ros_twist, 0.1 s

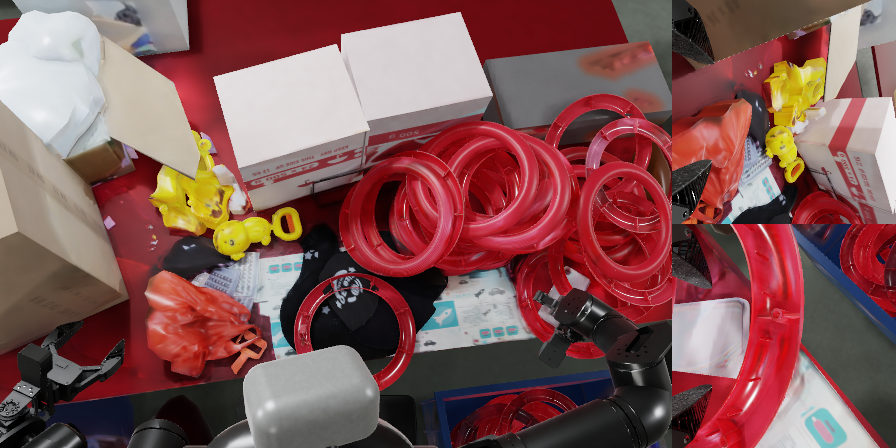R 361 -610 5, 26 -19 -95, 57 82 0, 92. L 269 450 255, 76 -29 -58, -38 -92 -4, 92. Camera 79 -40 1384, 35 0 -94, 0 -100 0

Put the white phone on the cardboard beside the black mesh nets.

right_twist: {linear: {x: 0.000, y: 0.006, z: -0.002}, angular: {x: -0.01, y: 0.03, z: 0.01}}
right_gripper: {position: 0.053}
left_twist: {linear: {x: 0.000, y: 0.000, z: 0.000}, angular: {x: 0.00, y: 0.00, z: 0.00}}
left_gripper: {position: 0.092}
